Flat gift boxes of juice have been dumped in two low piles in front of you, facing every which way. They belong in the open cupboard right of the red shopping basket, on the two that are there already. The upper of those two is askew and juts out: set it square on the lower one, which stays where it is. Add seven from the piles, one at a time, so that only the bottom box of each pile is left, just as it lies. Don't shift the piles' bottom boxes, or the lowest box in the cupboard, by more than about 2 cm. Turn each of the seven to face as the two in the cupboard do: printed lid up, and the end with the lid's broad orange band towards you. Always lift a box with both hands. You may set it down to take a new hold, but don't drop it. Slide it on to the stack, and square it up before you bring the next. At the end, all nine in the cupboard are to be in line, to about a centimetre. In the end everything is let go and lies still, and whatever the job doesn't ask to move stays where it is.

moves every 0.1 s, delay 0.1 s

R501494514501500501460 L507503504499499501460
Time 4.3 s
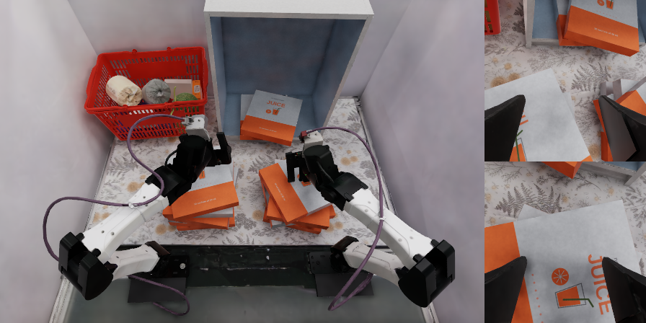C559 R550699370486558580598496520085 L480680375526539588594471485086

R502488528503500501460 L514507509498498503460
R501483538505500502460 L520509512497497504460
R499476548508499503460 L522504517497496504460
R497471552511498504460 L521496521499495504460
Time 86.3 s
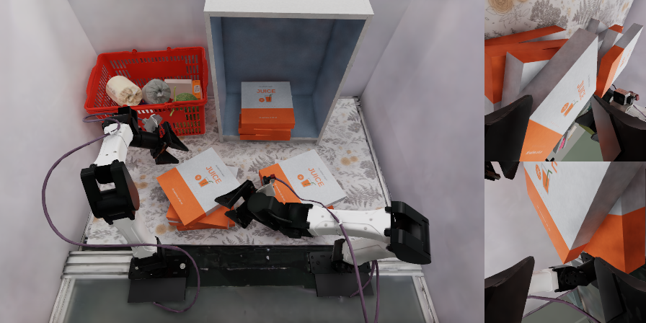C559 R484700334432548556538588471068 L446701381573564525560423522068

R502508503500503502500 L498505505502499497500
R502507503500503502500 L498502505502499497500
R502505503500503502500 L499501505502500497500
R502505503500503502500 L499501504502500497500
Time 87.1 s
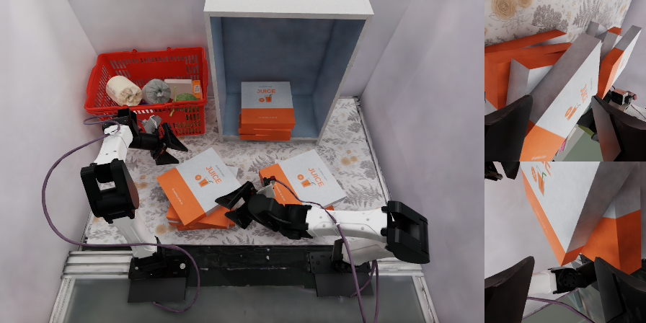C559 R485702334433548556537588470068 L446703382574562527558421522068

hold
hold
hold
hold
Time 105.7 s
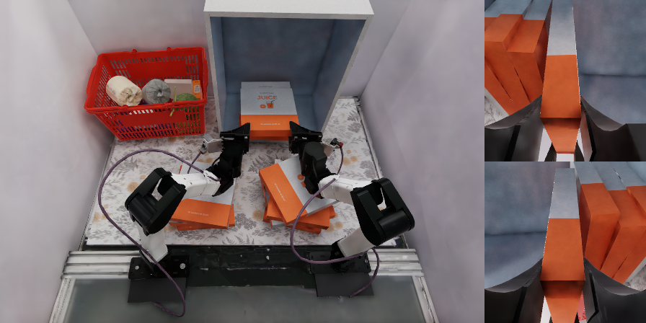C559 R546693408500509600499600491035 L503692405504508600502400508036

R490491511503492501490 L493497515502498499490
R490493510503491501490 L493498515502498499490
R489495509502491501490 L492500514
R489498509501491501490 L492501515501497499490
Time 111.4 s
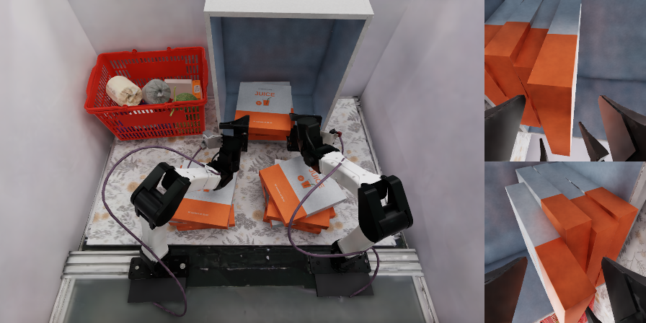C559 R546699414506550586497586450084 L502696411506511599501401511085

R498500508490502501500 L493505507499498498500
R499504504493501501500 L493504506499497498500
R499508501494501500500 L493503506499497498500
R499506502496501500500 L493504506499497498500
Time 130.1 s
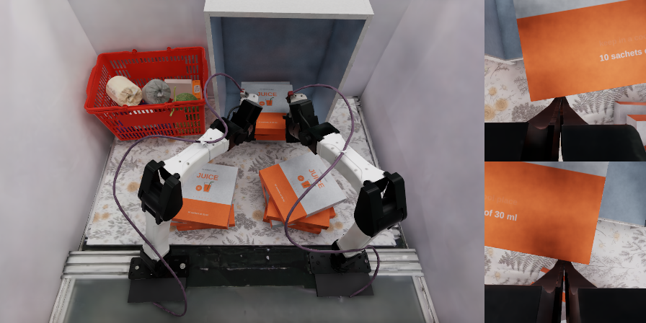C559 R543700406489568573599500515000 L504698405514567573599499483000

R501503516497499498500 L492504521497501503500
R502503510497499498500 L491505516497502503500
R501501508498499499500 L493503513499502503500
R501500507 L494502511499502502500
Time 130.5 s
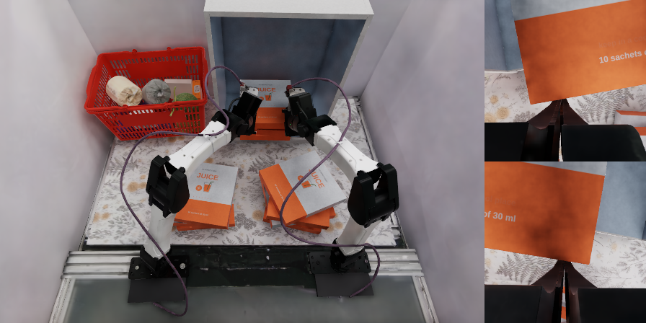C559 R543700411489568572599499515000 L504698410514568572599498483000

R500499507500499500500 L495502513
R500498508 L495502513500501501500
R499498507501499500500 L495502512
R498496509 L496502512501501501500
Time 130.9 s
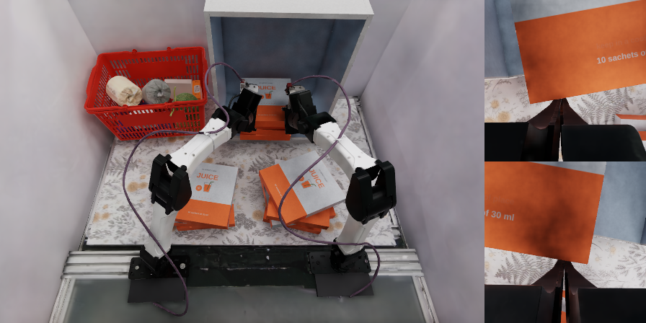C559 R543700413489568572599499515000 L504697413514568572599498483000

R498496509502499501500 L496501514
R498496507 L496502511
R498497505 L496502509
R498497503 L495503506
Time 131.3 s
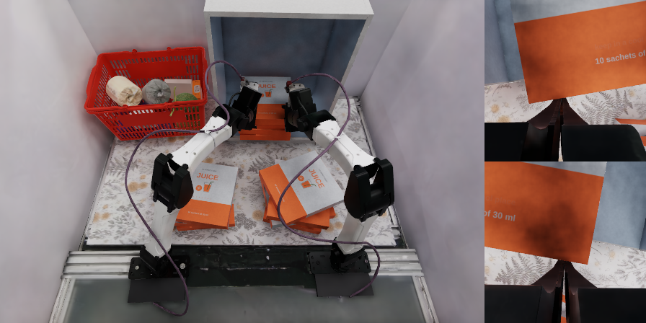C559 R543699415489568573599500515000 L505697415514567573599498483000

R498497502 L495502506
R498497502 L495503506
R498497502 L495503506
R498497502 L495503505
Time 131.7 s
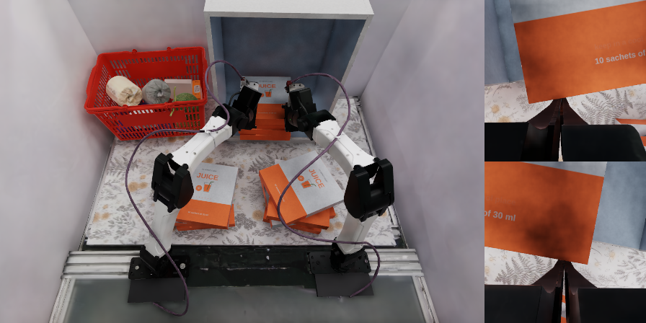C559 R543699416489568573599500516000 L504697415515567572598498482000

R499498501 L496503505
R499498501 L497502503
L498502502
L498501502
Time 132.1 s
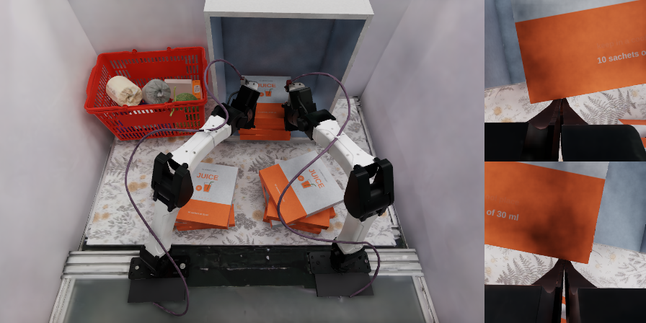C559 R542699416488567573599500516000 L504697416515567572598498481000

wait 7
R500499487500501500500 L499497489501498500500
R500498475499503499500 L499493478501497500500
R508498466497504504500 L508490474501500494500
R515497459495505510500 L520478471502504487500
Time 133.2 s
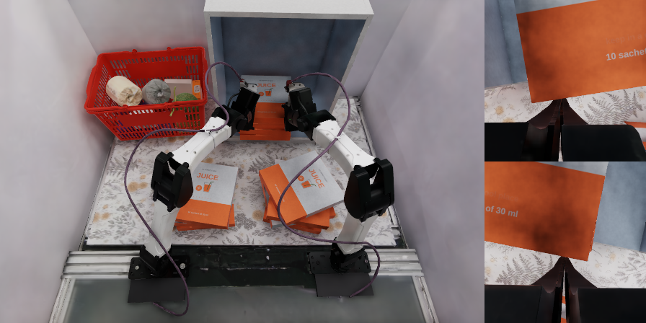C559 R542700414489568573599500516000 L501703415510570571599502484000

R520493453493507515500 L530465471503508480500
R522494450491508519500 L537462469502510476500
R518499455490508517500 L535468470500510478500
R515504451488507517500 L535475468497511478500
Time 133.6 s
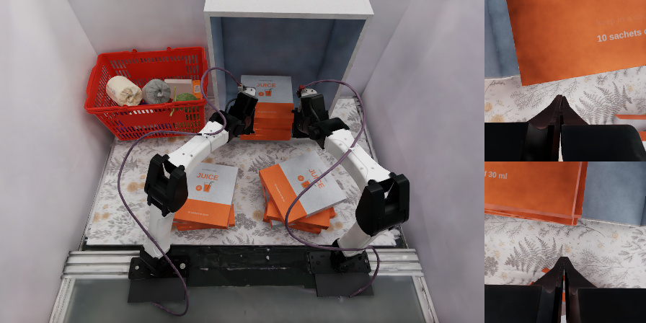C559 R548696404485568572599511510000 L505700412520566572598491481000

R512507448486507518500 L535480466495512479500
R510509451486506516500 L532481466494511481500
R511506448486507517500 L533478465493512480500
R511505447485508517500 L535475463492512479500
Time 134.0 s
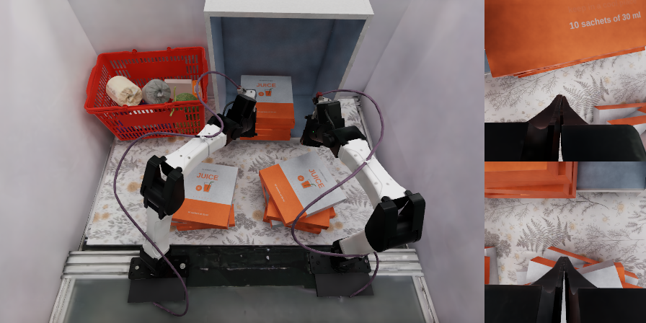C559 R553695394479571568597526502000 L510700408533566568595477476000

R509508449485507516500 L532475463492512481500
R509508446484507516500 L532479462490512481500
R508509444483508516500 L533482461488513481500
R507511446483507515500 L531484461488512483500
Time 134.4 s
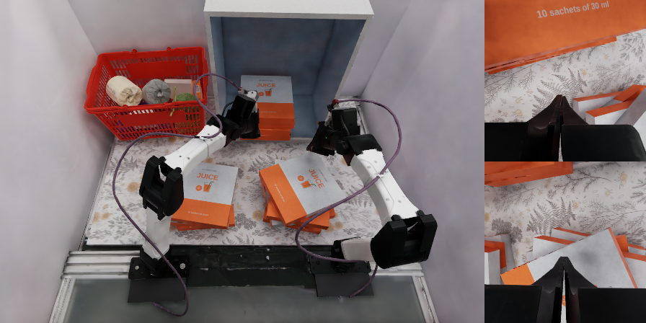C559 R557693383475573564592539492000 L516699404546565561589463473000

R507510443482508515500 L532482460486513483500
R506510442481508515500 L532482459484513484500
R504512445482507514500 L530483460485512486500
R504513442481508514500 L531483459483513486500
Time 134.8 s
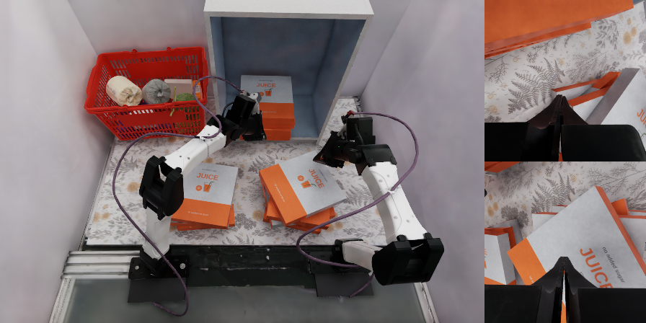C559 R561691371471575559585549480000 L521698399558564551581450471000

R502515440479508514500 L532487458481513487500
R502515443480508513500 L531491459480513489500
R501516441479509513500 L531493456478514490500
R499518438478509513500 L530493454477514490500
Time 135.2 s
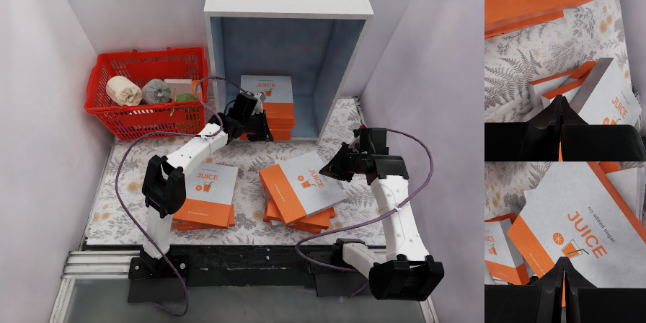C559 R565691358468579553577554466000 L528696395568562539573438472000

R498518441479509513500 L528491455478514491500
R495522440478510513500 L528491453477514492500
R493525441478510513500 L528490453476514493500
R491527443478509513500 L526490453476514494500
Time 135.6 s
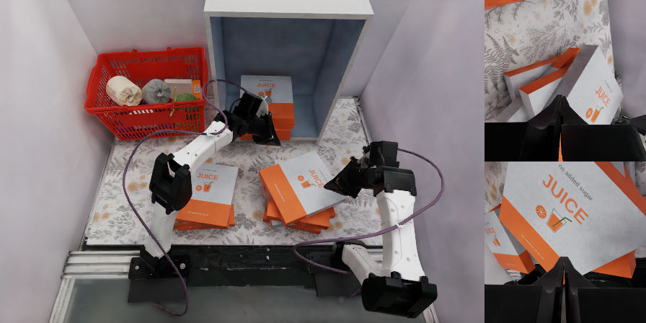C559 R567694345466582546568555452000 L534695390575562524566429476000

R492526461484506510500 L519497458481512495500
R492525479491503507500 L512503463486509495500
R492526488494501506500 L507505468490507496500
R493525492495501505500 L506505470492506496500
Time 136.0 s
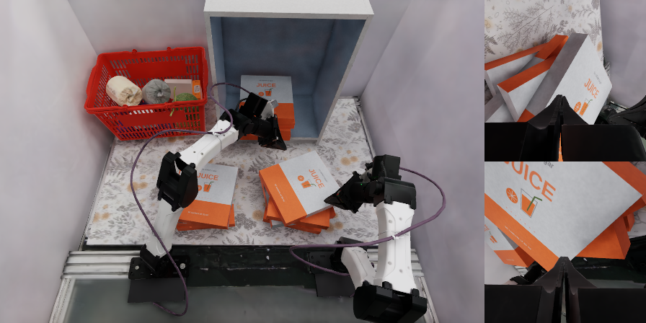C559 R567699338465584541563554443000 L538698386577562514564426480000

R493519493496500504500 L507493474495506495500
R494514494496500504500 L507487478497506495500
R494511493496499504500 L506484479498506495500
R493512491495499504500 L505487480497506496500
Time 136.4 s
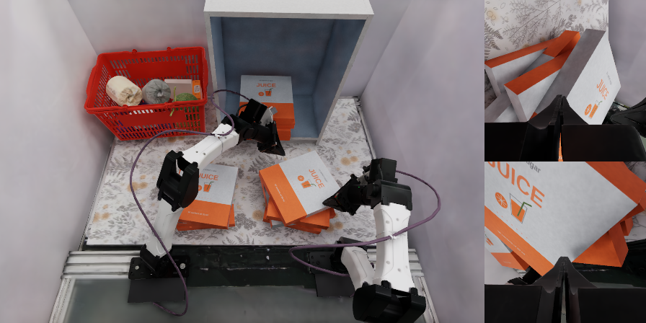C559 R567703339465584541562554443000 L537703386577563513564425481000

R493513489494499504500 L504490480497506497500
R493513489494498504500 L503493479496506498500
R493513489494498503500 L503495480496506498500
R494512489494498503500 L503496480496506498500
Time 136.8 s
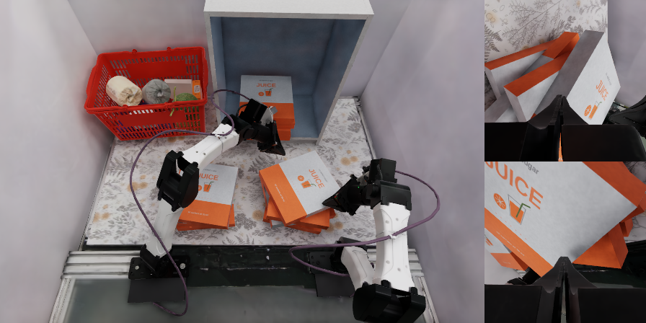C559 R567703338465584541562554443000 L538703386577562513564425481000

R494512489494498503500 L503495480496506498500
R494511489494498503500 L503495480496506498500
R494511489495498503500 L503494480496506498500
R494511489495498503500 L503495480496506498500
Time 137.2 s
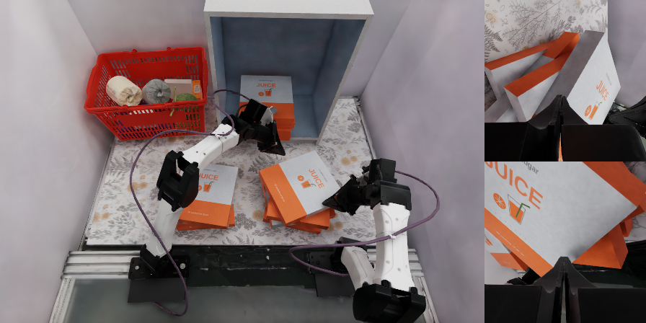C559 R567704338465584540562554443000 L538703386577562513564425481000

R494509490495498503500 L503495479496506498500
R495505493497499503500 L502494481496506498500
R496501495 L502492485498504498500
R498501496 L501489489499503498500
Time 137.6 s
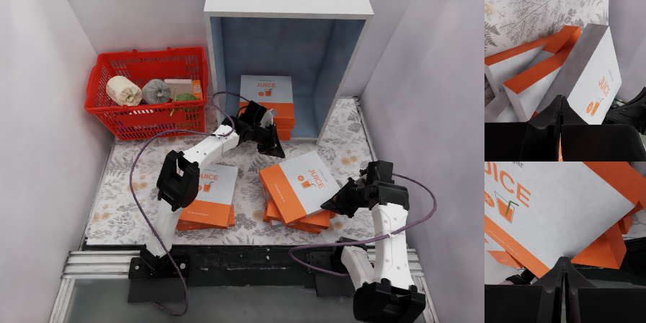C559 R566706336462585537562553442000 L538705383578562508562424482000

R499500497 L501490492
R500500498 L500490494
L500491497
L499494499
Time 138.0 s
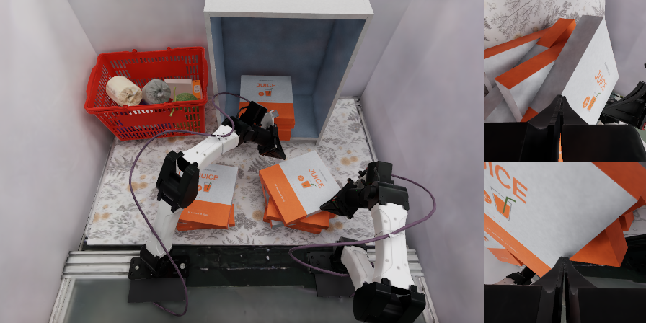C559 R565706336461585536561553442000 L538703381579561506561423481000

hold
L499502501
L500503502
L500503502
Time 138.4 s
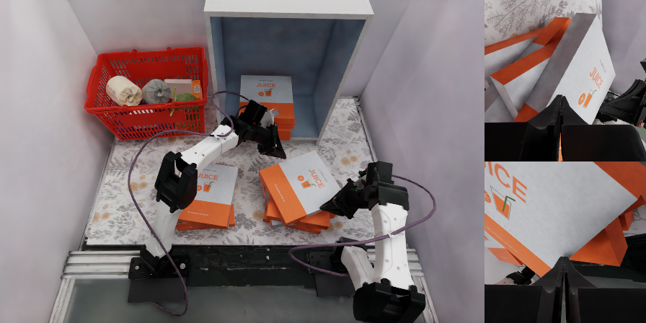C559 R565706335461585536561553442000 L538702381579561507561423481000

L500503502
L500502502
L500502502
L500502502
L500502502
L500502502
R500500501500500499540 L500502502500499501540
R500500500500500499540 L500502502500499501540
R500501500499500499540 L500502502500499501540
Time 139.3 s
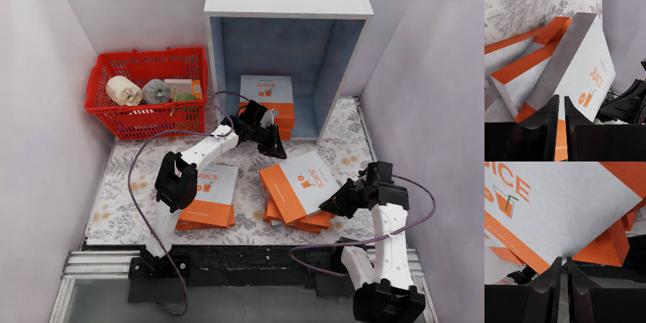C559 R564705337458582538560557444021 L538702381579561506561423481023

R508509494495502494532 L500502502500500501530
R509511493493502494528 L501502501500500500526
R511513492493502492518 L501501501500500500515
R506507496496501495500 L501501502
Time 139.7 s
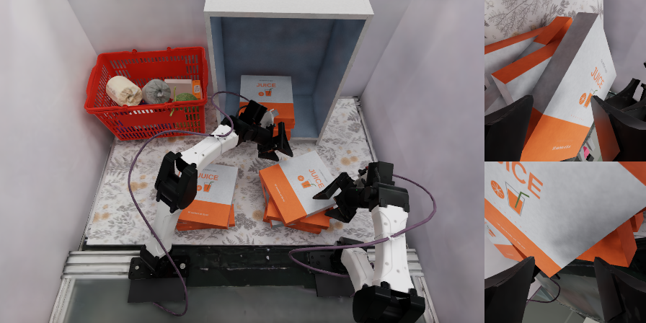C559 R564705336459583539561556443067 L538702381579561507561423481067

R502503500 L501501502
L501501502
R498498502 L501502501
R495496514501500501500 L506500491500499501500
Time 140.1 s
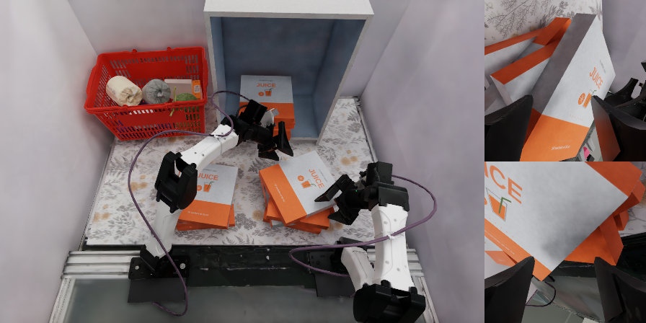C559 R566707335464586536562551441067 L538701381579561507561423481068

R492494525501502500500 L511497482501497501500
R491490528503502502500 L513495474498500499500
R493484529507503504500 L512491469496502496500
R505477530514502508500 L501481464492500491500
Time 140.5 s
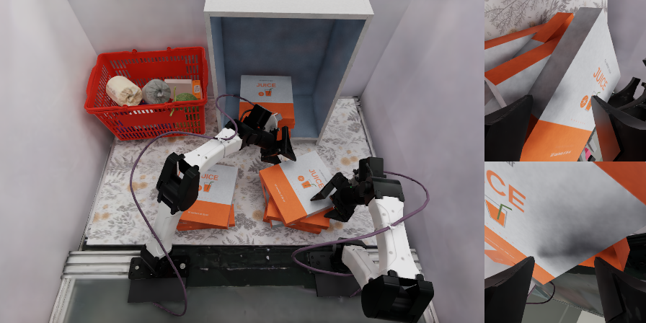C559 R563709338462588530563548439067 L541704377577563507563425481068

R514474530519500511500 L493478454488498487500
R513477525517499510500 L493478456488499488500
R512476527519494513500 L490478455487495487500
R510475528521490516500 L488479457488492485500
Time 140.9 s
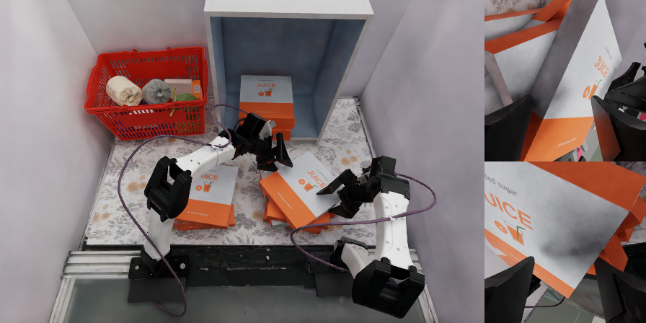C559 R569708341459584535557554438068 L536704371579561508561422488068

R513474538523489518500 L486478449488489483500
R513473546526488518500 L486477443488488483500
R506475538524488513500 L497476459493492485500
R500474538525487512500 L503476461495491485500
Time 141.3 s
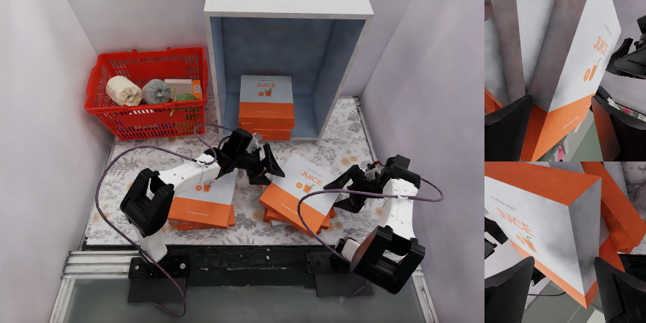C559 R574708347446575538551565444068 L529704359582555513555417503068

R497474539524487513500 L506477459496490485500
R494475534520490513500 L506477466498492486500
R488476535517488515500 L510476460498492486500
R482476535517486515500 L514476462498490486500
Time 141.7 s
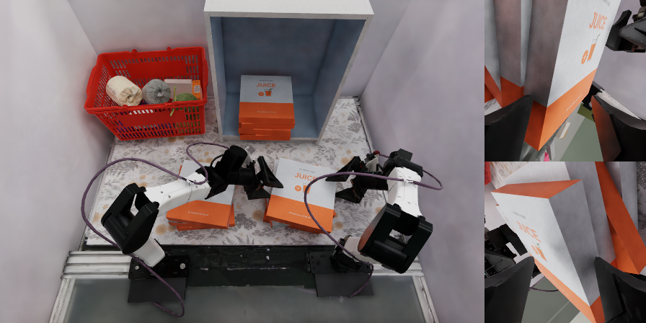C559 R576707355438567540551574456068 L527703348584552518550414512069

R481475530514488515500 L512477471500490487500
R475476528512486517500 L517476468500490488500
R471477526510485517500 L520476471501488488500
R474477521509488515500 L517478480502488489500
